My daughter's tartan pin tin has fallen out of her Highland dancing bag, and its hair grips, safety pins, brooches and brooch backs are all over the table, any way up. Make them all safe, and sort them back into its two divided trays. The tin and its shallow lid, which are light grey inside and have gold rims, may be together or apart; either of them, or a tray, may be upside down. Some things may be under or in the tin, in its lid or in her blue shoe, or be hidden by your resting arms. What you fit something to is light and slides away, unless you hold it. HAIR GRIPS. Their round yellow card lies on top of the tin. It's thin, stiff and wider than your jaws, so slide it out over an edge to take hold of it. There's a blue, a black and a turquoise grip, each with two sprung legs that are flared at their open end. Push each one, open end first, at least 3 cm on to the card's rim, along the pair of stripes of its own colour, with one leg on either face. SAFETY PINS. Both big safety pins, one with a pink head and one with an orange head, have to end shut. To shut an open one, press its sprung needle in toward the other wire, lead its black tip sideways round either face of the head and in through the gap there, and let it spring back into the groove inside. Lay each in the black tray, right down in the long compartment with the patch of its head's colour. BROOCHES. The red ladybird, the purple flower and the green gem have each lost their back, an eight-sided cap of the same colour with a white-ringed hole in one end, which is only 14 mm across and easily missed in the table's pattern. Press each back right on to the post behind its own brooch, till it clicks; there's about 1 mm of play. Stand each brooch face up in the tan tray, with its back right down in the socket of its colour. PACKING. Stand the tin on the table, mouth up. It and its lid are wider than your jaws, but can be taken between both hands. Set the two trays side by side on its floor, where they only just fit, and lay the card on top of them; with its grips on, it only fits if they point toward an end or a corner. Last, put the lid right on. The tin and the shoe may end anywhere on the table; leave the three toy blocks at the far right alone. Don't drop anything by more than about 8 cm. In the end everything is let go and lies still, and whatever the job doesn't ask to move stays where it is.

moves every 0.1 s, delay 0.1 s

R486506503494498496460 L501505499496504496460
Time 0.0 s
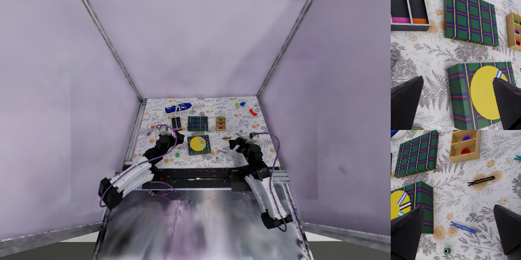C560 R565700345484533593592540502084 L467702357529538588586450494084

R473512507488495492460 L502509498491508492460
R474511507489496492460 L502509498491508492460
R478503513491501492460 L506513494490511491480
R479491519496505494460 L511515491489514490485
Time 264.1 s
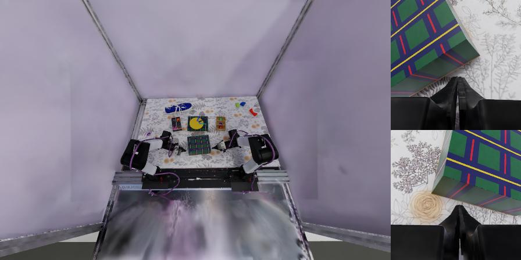C560 R529735344406534491476458588000 L480734340589542485468536413000

hold
hold
R498501501 L504500500
R495501501 L507501500
R494501501 L509501500
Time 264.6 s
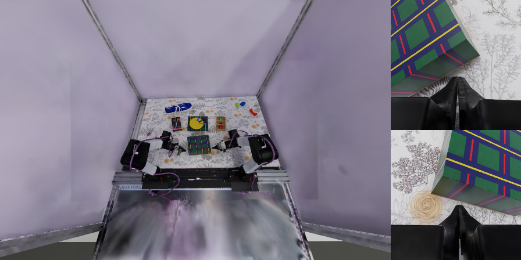C560 R529734345406534491477458588000 L480734340589542485469536412000

R493502500 L510501500
R492504498 L511502499
R492505497 L510503499
R495506496 L507503498
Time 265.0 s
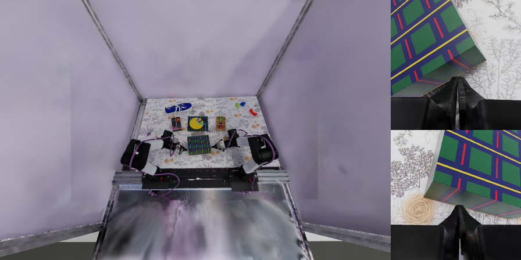C560 R526734346406533492477456587000 L483733342590542486469536412000

R498506496 L503504497
R500506497499502497500 L501503496
R500507496499501497500 L501503495
R500507496499501497500 L501504494
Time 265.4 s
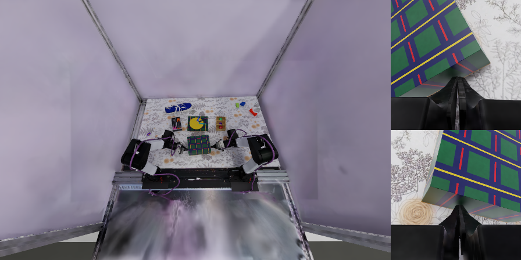C560 R526733346406532492478456587000 L483733342590542486469536412000

R501507496499501497500 L501503494
R501506496 L500503495
R501504498 L500500499
hold
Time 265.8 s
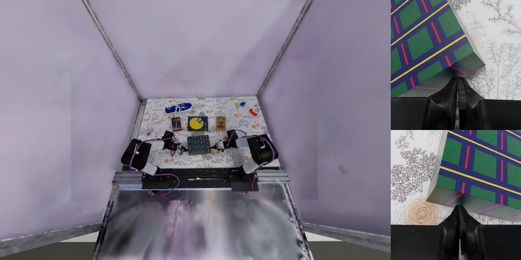C560 R526735345406534492477458588000 L483735341589542485469536412000

hold
hold
hold
hold
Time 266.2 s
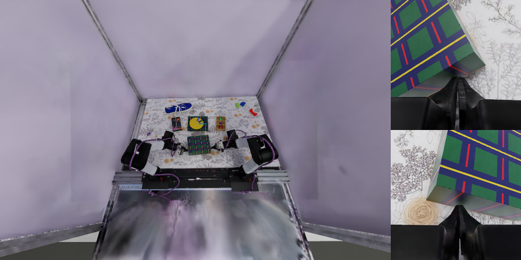C560 R526735345406535493477458588000 L483735341589542485469536412000

R498497499501498502500 L503496501502502498500
R497495498501497503500 L505493502504503497500
R495493497501496505500 L507490503505503495500
R493490496501495506500 L509487504505504493500
R493491496501495506500 L508488505505503494500
R494491496501496505500 L508488504504503494500
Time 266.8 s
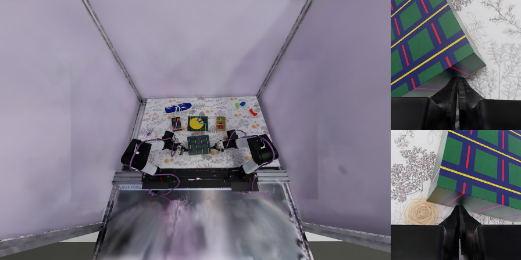C560 R526735345406534492477458588000 L484734341589542485468537413000

R494491496501496505500 L508488504504503494500
R494491497501496505500 L508488504504503494500
R494482496501496505500 L507479503504503494500
R494474495501496505500 L507471503504503494500
R494464495501496505500 L507461501504503494500
R493458496501496505500 L506454501503503494500
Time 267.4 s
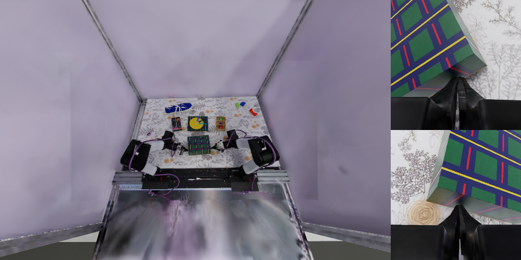C560 R526733344406534492477458588000 L484732341590542486468538413000

R493454496501496505500 L505450498502503495500
R492452493500496505500 L505448495501503495500
R492450489495497504500 L504447491496501496500
R491449486489499504500 L503447488491499496500
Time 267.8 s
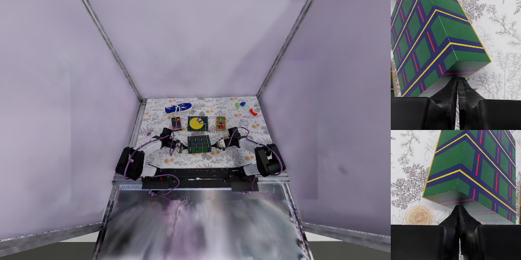C560 R526722344406534493477455586000 L484721341590542487469540414000

R491452485481502503500 L503450487483497498500
R491456484476504502500 L502454487478495498500
R492467489472506502500 L503464491474494499500
R493475496472508501500 L504473495473494499500
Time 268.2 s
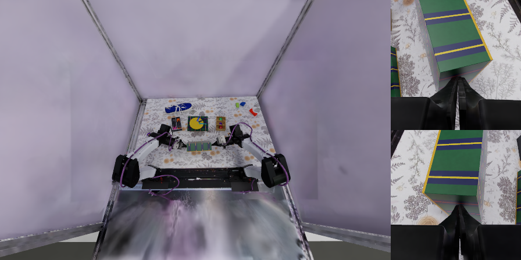C560 R525710340406534493481467593000 L483710339589543487473528408000

R494483501472509501500 L505479499473494499500
R495486504473509501500 L506485502473494499500
R495488506474509501500 L506487502472494498500
R495489509475510501500 L506487502473494498500
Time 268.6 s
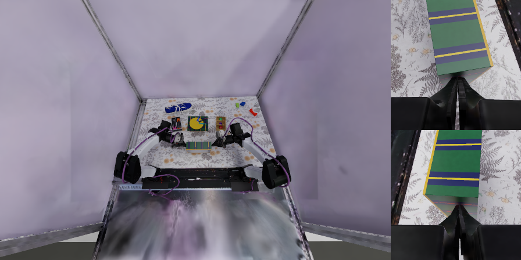C560 R525708339406534493491494599000 L483708340588544484480505402000

R496489511476511501500 L506485503473493498500
R496489513477511502500 L506485503473493498500
R497488515478512502500 L506485502472493498500
R497489516478512501500 L506485502472493498500
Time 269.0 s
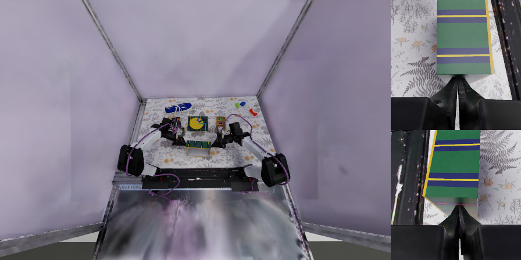C560 R524708338406534494501521598000 L483708343588544482488483402000

R497488517478512501500 L506485502471493498500
R498489518478512501500 L506484501471492499500
R498493523479512501500 L506487505471491499500
R498497526479512501500 L506490508471491499500
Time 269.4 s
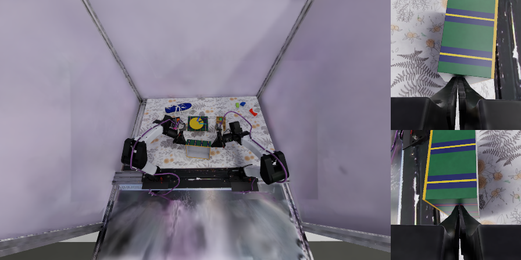C560 R524708339406534495512544589000 L483709345587544479498461408000

R497503533480511502500 L506497516472491499500
R497508538482510502500 L506503521473491499500
R497512544489507503500 L506508524479493498500
R496516545495504503500 L506514525484495497500
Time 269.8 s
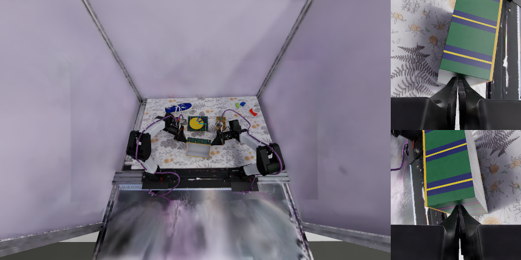C560 R525712347406535499524565572000 L483712353588542478509440420000

R496520542500501503500 L506518524489498497500
R495522539502500503500 L507520525493499496500
R496521536504499504500 L508519524496500495500
R495517534507498504500 L508516522499501494500
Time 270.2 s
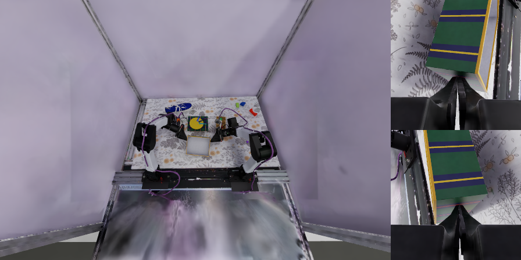C560 R525721355407536499526570566000 L483720359587542476512433427000

R495508528509498504500 L508507517501501494500
R495505524510498504500 L507505514502501494500
R495504522510498505500 L507503511502501494500
R495506522509498505500 L507505512502501494500
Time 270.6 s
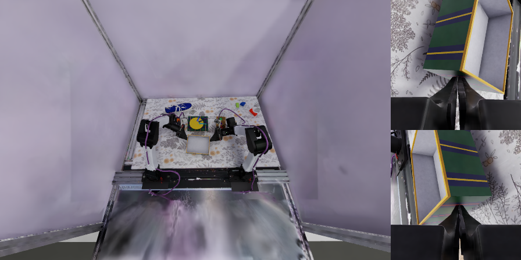C560 R525727359407536499527571565000 L483726363587542475513432428000

R496504520508498504500 L508503510502500494500
R496501518508498504500 L507501508501500494500
R496499517508498504500 L507499507501500494500
R496501517508498504500 L506501506500500495500
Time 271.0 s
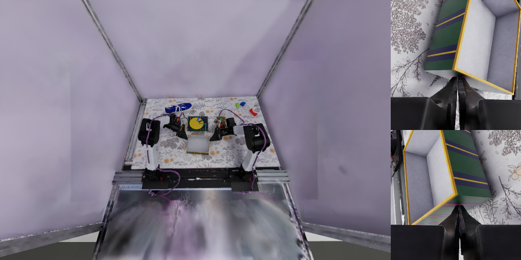C560 R525730362407536500527571565000 L483730365587542476512433427000

R497503517508498504500 L506503506500500495500
R497503516508498503500 L505503506500500495500
R497501516508498503500 L505501506500500496500
R497501515508498503500 L505500505500501496500
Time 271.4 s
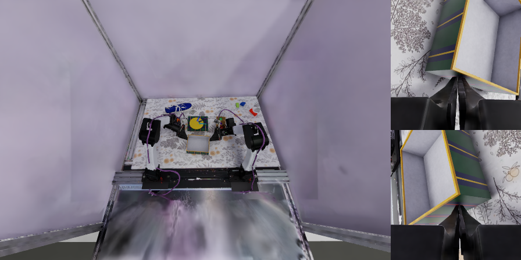C560 R525732363407536499527571566000 L483732366588542476512432427000

R497500514508498503500 L505499505501501496500
R497500513507498502500 L505498504501501496500
R497500513507498502500 L505497503501501496500
R497500513507498502500 L505497503501501496500
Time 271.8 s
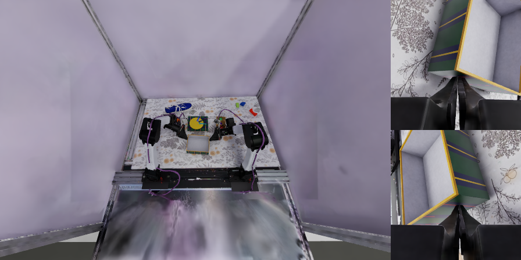C560 R525732364406535500526570567000 L483732367588542476512432427000

R498499510506499502500 L506497502500501496500
R498499506505499502500 L506497501500501496500
R498498503503499501500 L506496500500500496500
R498499501 L506496500500500496500
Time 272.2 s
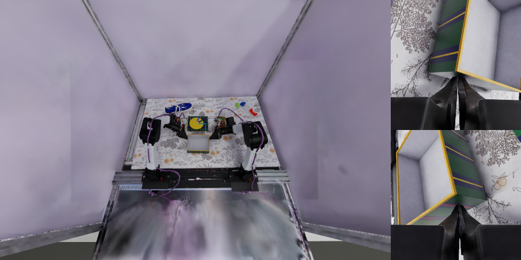C560 R525732366406534501525567570000 L483733367588542476512433427000

R498499500 L506496499500500496500
R498498499 L505496499500500496500
R498498499 L505496499500500497500
R498498498 L505496499500500497500
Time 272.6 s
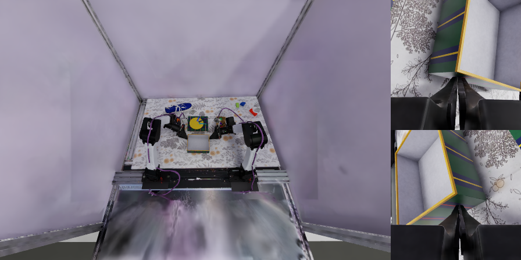C560 R525733367406534501525566571000 L483733367588542476512433427000

R498499498 L505496499500500497500
R498499498 L505496499500500496500
R498498498 L505496499500500496500
R498499498 L505496499500500497500
R498499499 L505496499500500497500
R501501499499501499500 L501499499499500499500
R503504500498502498500 L496503499499499502500
R510504500499502498500 L489503499
R517504500498502498500 L482503499
R517484499498502498500 L483482499
R515464497497502498500 L485462497498499502500
R515461501495508492540 L479454499493493507540
R515460507495514487540 L473452498490487510540
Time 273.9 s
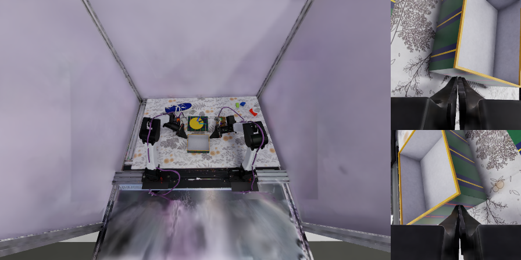C560 R525728368406534500524565572004 L481730368588541476510434426003

R517473514494520482540 L463458499487482514540
R520488519490524478512 L457468500485479518512
R522500522488527476508 L454480499482478520508
R523504524488528476500 L453488499481478522500
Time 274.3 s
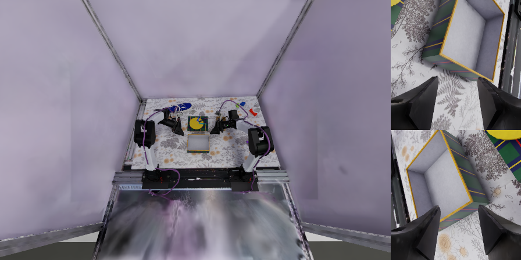C560 R527717373411543512538560571049 L475718371589544485524429433048

R524504525489528475500 L452491499481478522500
R526502527491529475500 L451491499482478523500
R527502528492529475500 L450491499483478522500
R529506527492530475500 L449492499483478523500
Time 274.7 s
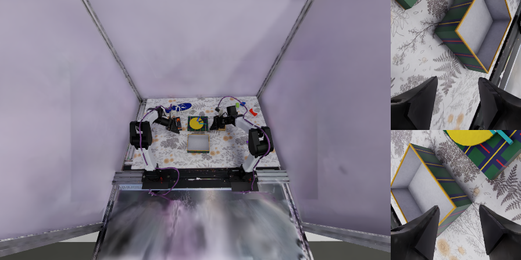C560 R528716382424560525561553559049 L464716373584554494544425451049

R531510526491530475500 L448494498483478522500
R532514526490530475500 L448495498482477522500
R533519526490530475500 L448497496482477522500
R534523525490531475500 L448497496482477523500
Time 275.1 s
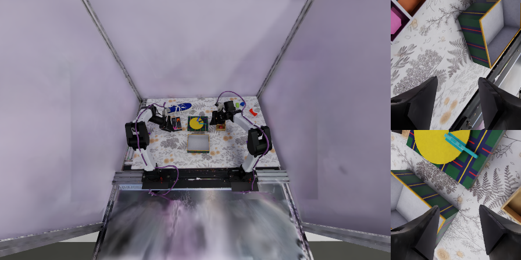C560 R530714391442572537579541544049 L453715375577564502562427471049

R535523523490531474500 L448499496482477523500
R536521524491531474500 L447500496482477523500
R537521524492531474500 L447502495481477522500
R538523522492531474500 L446505494480477522500
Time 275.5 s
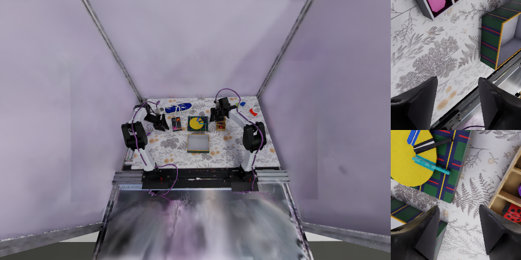C560 R533718400464583543593527526050 L441714378566575508575435492049

R539528518492531473500 L447509493479476521500
R539531516493531473500 L447513492477476521500
R537525508494525478500 L447515491477476521500
R535516500495519483500 L446514491478476521500
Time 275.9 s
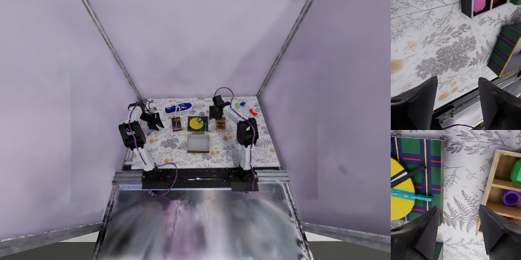C560 R535724407487589544599511506050 L430715381554584509582445515049

R534506496497514488500 L446515491478476521500
R530500498499512490500 L446514490478475521500
R527500499499510491500 L447516490478475521500
R527500499499510492500 L448517488478475522500
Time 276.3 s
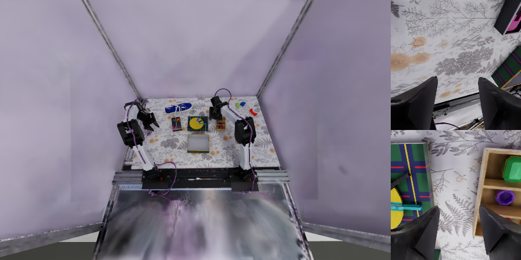C560 R537727407496591542600504499050 L418719383541591507583460538049

R523500499499508493500 L450518487479476521500
R518500499500506494500 L454517487480478520500
R514499500500504496500 L459515486482481518500
R509499501501502498500 L464514485483484516500
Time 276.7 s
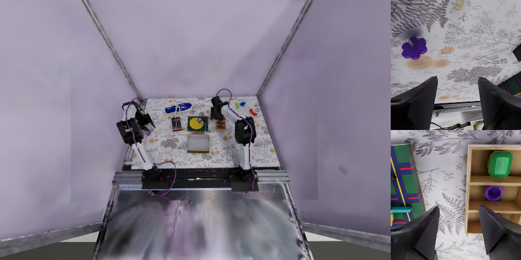C560 R542727407504591541600498493050 L408725385528596501578477559049

R504499500 L469512484485486514500
L472510483487488513500
R498499499 L474508483488489512500
R498499499 L474507484489490512500
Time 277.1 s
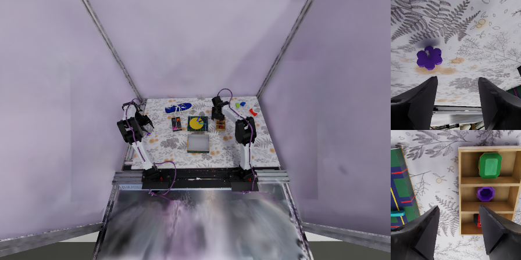C560 R543727407506591541600497492050 L405728385523597497574484566049

R498499499 L474508485489490512500
R498499499 L474508486489491512500
R498498500 L475507486490491511500
R498497501 L477504486491493510500
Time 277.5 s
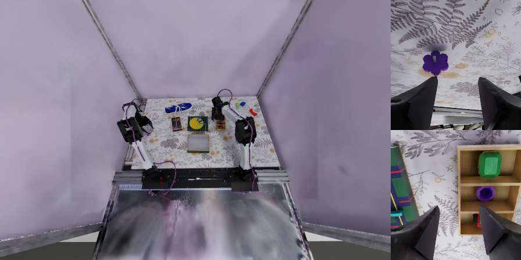C560 R543728406506591540600497492050 L403730385521598494571489570049

R498496501 L479502485492494509500
R498497501 L479500485493495509500
R498498500 L480500485493496509500
L480500485493496509500
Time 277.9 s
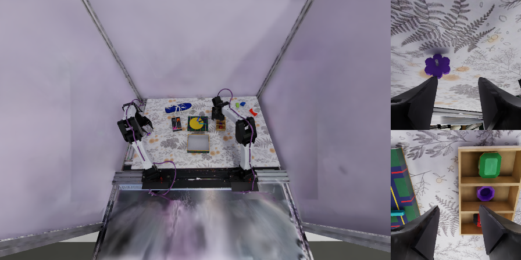C560 R543727407506591542600498492050 L402731385520598493569491571049

R499501499 L480500485493496508500
L482500486493496508500
L487499488494498506500
L493499491495499505500
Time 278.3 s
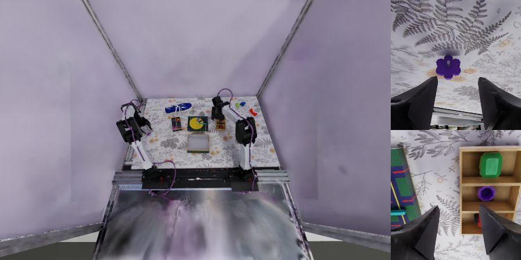C560 R543727407505591542600498492050 L399731383516598491567496574049

L497499495497501503500
L499499498
hold
hold
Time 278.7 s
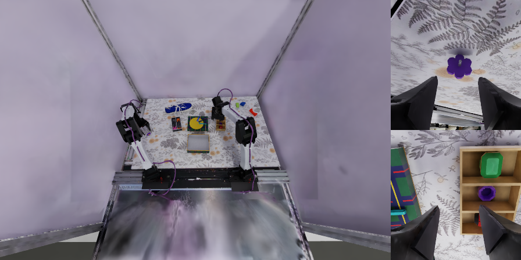C560 R543727407505591542600498492050 L397731381513598487567501575049

hold
hold
R501508500499500499467
R502513501499501499467
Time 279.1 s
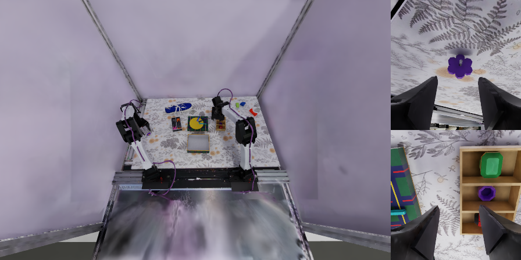C560 R543727407505591542600498492045 L397731381512598487567502575049

R503517501499501499476
R503516502
R502517503
R502516503
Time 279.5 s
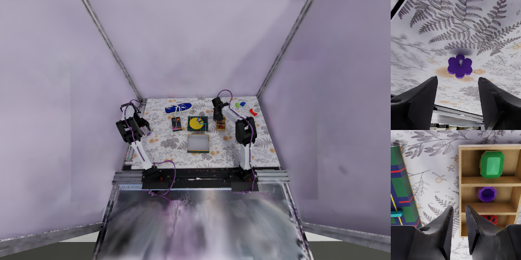C560 R543729406505591541600498492017 L397731381512598487567502575049

R502518503
R503520502
R502520502
R502521502
